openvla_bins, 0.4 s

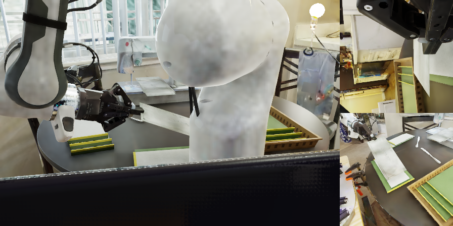R -82 -5 802, 83 10 54, -34 87 35, 1. Camera 433, 0 -94 -34

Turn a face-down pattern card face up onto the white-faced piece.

127 137 131 123 126 128 1
